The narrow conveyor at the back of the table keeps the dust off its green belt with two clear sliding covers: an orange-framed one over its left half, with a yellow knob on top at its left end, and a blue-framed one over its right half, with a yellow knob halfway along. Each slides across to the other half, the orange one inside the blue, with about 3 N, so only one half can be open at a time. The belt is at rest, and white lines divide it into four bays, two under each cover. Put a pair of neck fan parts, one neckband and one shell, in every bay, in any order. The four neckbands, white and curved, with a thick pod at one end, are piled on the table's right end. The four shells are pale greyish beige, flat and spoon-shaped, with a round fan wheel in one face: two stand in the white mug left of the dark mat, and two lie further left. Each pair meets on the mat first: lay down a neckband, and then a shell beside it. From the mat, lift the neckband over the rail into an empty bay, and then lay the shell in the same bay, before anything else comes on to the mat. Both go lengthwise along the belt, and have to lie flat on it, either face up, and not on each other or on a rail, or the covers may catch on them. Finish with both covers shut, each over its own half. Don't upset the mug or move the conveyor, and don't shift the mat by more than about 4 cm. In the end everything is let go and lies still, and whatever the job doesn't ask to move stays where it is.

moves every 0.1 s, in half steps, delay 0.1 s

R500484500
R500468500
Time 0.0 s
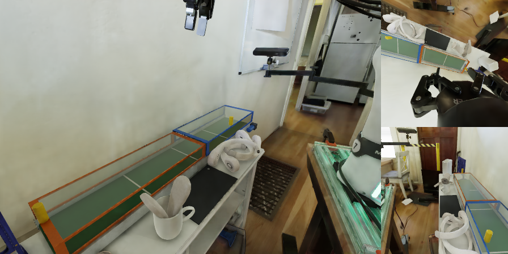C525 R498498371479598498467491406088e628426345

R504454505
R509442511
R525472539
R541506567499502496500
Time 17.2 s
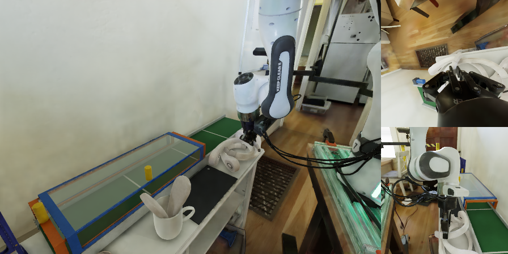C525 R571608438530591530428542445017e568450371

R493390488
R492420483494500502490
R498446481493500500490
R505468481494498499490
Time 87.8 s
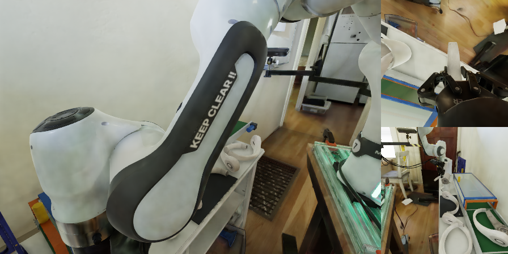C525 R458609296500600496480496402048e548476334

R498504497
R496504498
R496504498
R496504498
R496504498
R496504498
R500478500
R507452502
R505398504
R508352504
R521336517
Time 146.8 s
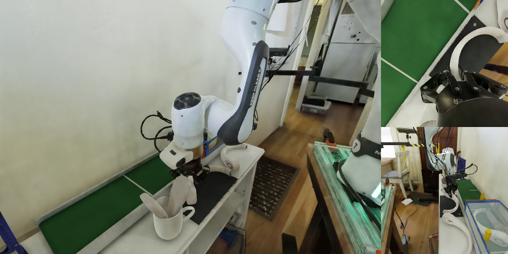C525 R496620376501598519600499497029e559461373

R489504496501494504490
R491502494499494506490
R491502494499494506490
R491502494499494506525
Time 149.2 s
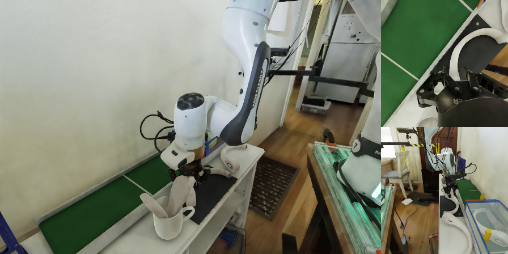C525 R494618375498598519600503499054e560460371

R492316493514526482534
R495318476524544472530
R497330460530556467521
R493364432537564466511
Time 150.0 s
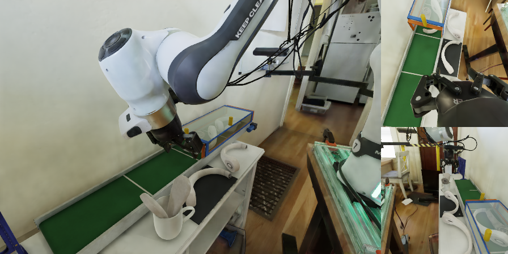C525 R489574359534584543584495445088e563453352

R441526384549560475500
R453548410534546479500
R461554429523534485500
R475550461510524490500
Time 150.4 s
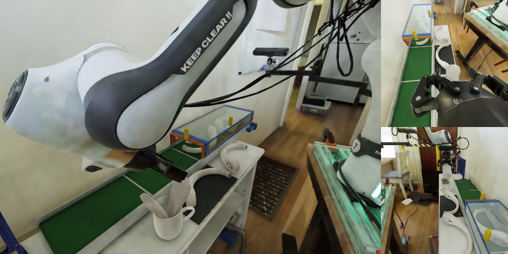C525 R485578346549571552571503429088e550470341

R493544485503518490500
R502524493498514491500
R506506495496510491500
R509494488494508492500
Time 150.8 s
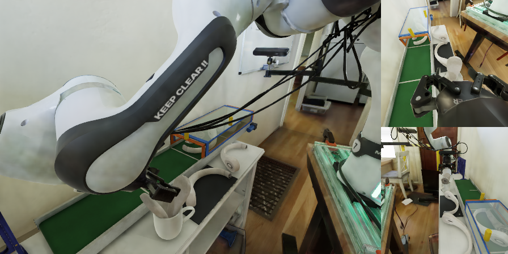C525 R482586344552568552567506426088e545482338

R509490486494508492500
R512490486494508492500
R513490487496506491500
R510494490495504494500
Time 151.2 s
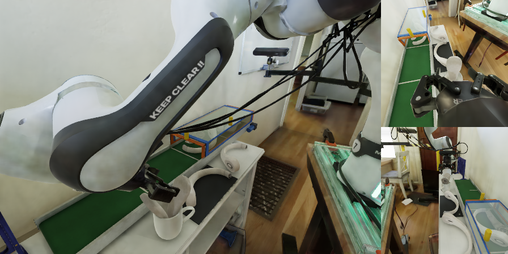C525 R482586344554567551565505424088e545483338

R505498494496502495500
R502502496
hold
hold
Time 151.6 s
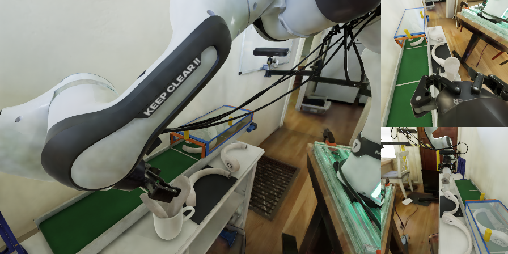C525 R483585343556567549564503423088e544484338

hold
hold
hold
hold
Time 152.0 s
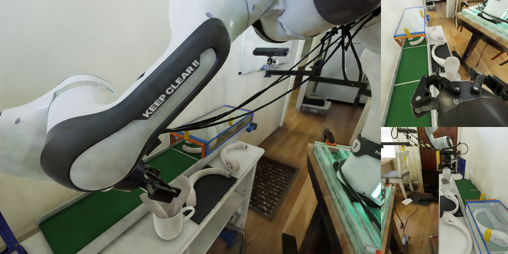C525 R483585343556567549564502423088e544484338

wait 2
R519514515502498499500
R536530528500496497500
R549544541
R552554548
R546546550
R540532545502498506500
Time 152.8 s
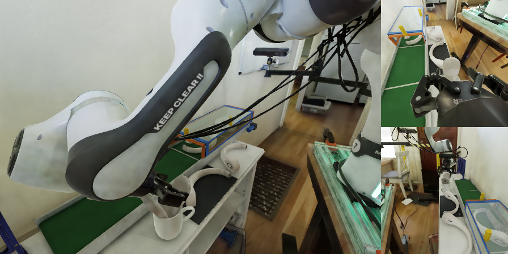C525 R488592346559565548564499424088e544484339

R526514533503498508500
R515500523503498508500
R509494516503498508500
R505494514503498510500
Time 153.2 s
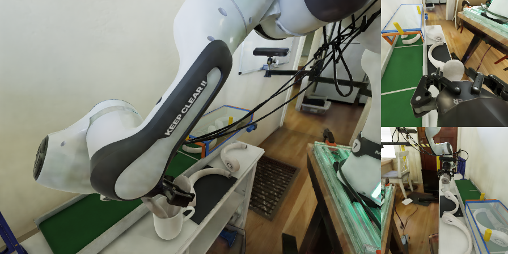C525 R492596349559565548564498424088e544483341

R504496512503498510500
R505496514503498508500
R510496513504498505460
R513502510502498503460
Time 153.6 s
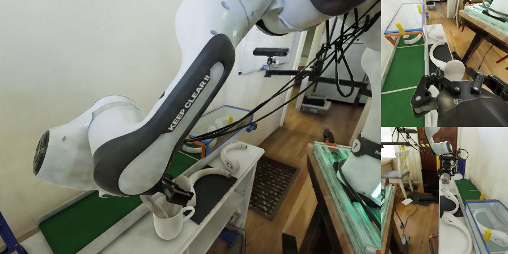C525 R491595349557567549565500424086e545481342

R512506506503498500460
R508506501502500499460
R503502498500500497460
R500502497499500498460
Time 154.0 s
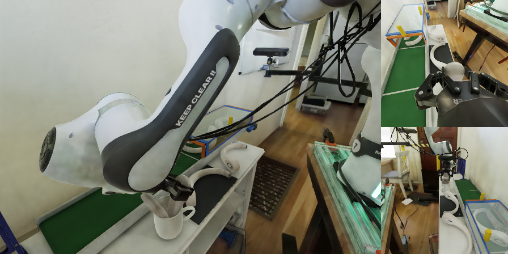C525 R492594351556567550565502424063e546478342

R504488499499500498460
R510476500
R511438501
R512406503
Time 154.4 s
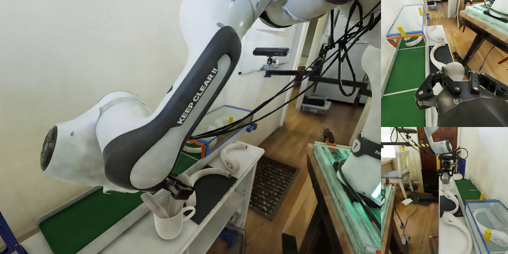C525 R493593351555567550565502424063e547476342

R512376503
R517356502
R513374497495500494490
R511398491494500492490
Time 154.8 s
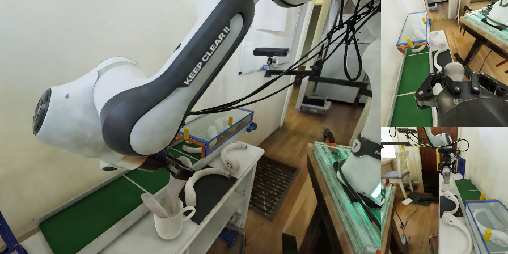C525 R492577353553567551565505425063e551467343

R511440489494500492490
R510474487494502489490
R510492487494502489490
R509500486494502489490
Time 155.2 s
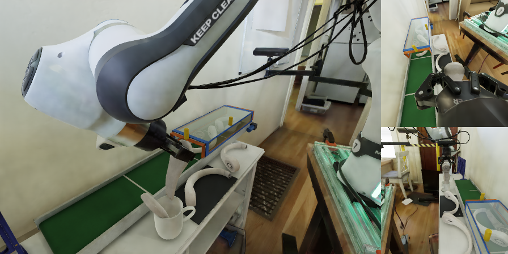C525 R493567353553567552566506425063e555461343

R506498485493502490490
R505498486493502490490
R500498487494500492490
R496498491495500494490
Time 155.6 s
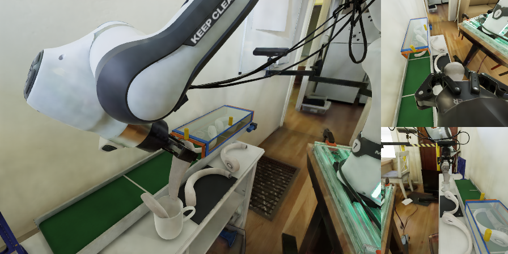C525 R495567353555567551566504425063e555461343

R492500493
R492504496
R492506499
R496504501
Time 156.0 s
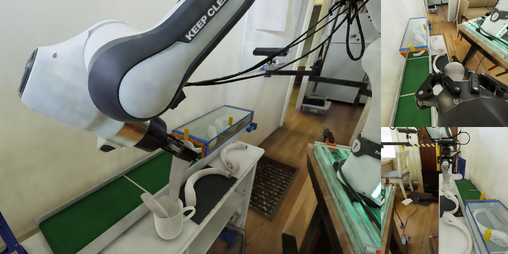C525 R494567352556566550566501425063e554462343

hold
hold
hold
hold
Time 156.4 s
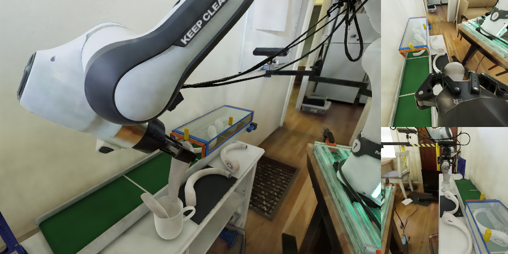C525 R493568352556566549565500424063e554462344

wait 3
R512484503500500503490
R522468506496500505490
R559488515485498514490
R594512524473494521490
R625548535458490534490
R647570544447488543490
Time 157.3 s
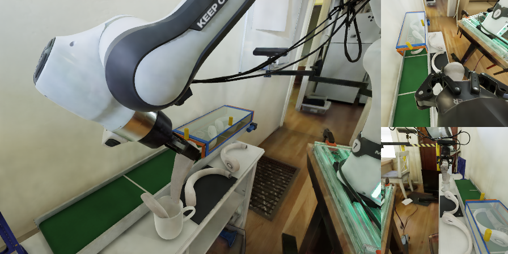C525 R497568352552573544566498425063e560455347

R654584556441484551490
R667592566439482552490
R672604577440480553490
R664614579440480553490
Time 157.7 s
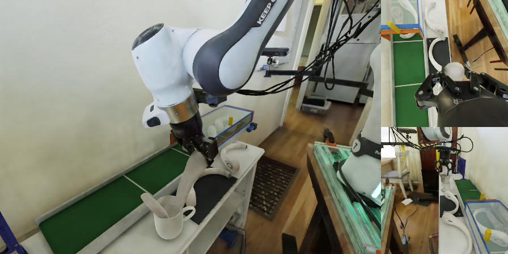C525 R507580361527594521572494431063e577440356

R618608588442480559490
R572596601446482564490
R530594615453482564490
R501606623455484562490e547618766
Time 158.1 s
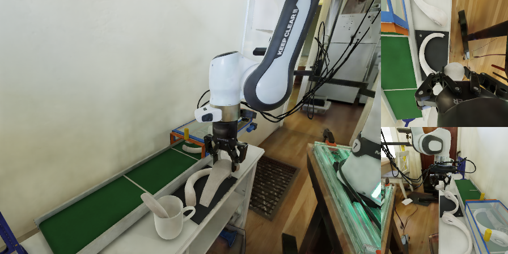C525 R525597373502600492579493440063e586438370

R489626601463486554490e536650764
R482644579470492546490e529674745
R476634544478496534490
R470614507486498521490
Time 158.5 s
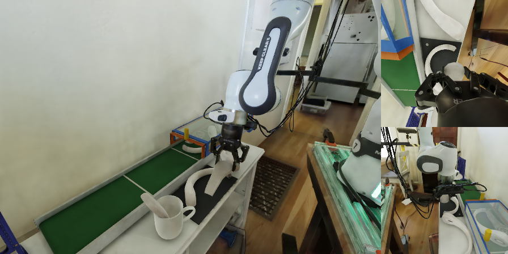C525 R528611390483596476583501445063e590451397

R467584487494498512490
R472560486500496507490
R484536492505496506490
R495520496506496505490
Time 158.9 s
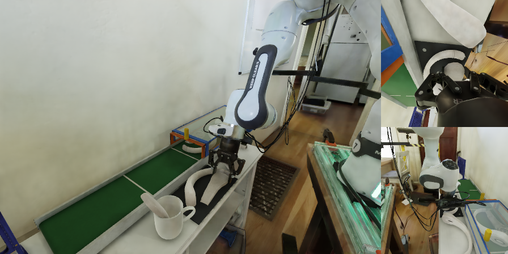C525 R525624389477593470583502444063e589466411

R503510498505496504490
R507506500507496502490
R508504501507496502490
R507504500507496502490
R507504500507496502524
